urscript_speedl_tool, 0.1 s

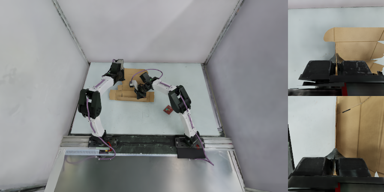R -61 931 523, -70 70 -10, 5 19 98, 1. L -186 850 669, 10 67 74, 99 -6 -8, 1. Camera 985, -1 87 50, 100 1 0

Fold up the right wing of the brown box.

speedl(in_tool([0.000, 0.000, 0.000, 0.00, 0.00, 0.00]), a=5) # right
rq_move(255) # right
speedl(in_tool([-0.014, 0.007, -0.021, 0.20, 0.11, 0.06]), a=5) # left
rq_move(255) # left
